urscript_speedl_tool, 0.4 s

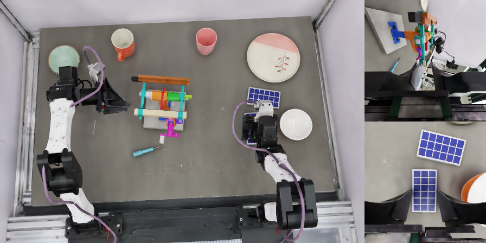R 271 1422 357, -3 72 70, 100 0 4, 69. L -193 1227 383, 93 33 15, 33 -94 2, 41. Camera 1441, 0 97 26, 100 0 0

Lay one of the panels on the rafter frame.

speedl(in_tool([0.120, -0.043, -0.136, -0.13, -0.05, 0.11]), a=5) # right
rq_move(170) # right
speedl(in_tool([0.000, 0.000, 0.000, 0.00, 0.00, 0.00]), a=5) # left
rq_move(136) # left
